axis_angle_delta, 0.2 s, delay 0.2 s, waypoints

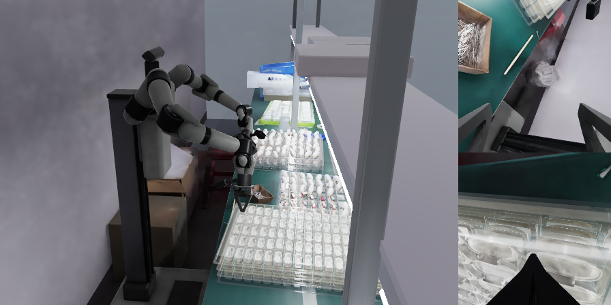R 392 -302 99, -2 -34 -94, 9 93 -34, 0. L 357 97 173, -10 -87 -49, -57 -35 74, 81. Camera 496 -1753 859, -10 93 -34, 99 11 0

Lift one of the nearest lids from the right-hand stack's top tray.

right position: 0.0 0.1 -0.8; rotation: -0.41 0.43 0.80 0.9; gripper: 0.0
left position: 0.1 0.1 0.0; rotation: 0.92 0.07 -0.39 0.1; gripper: 8.0
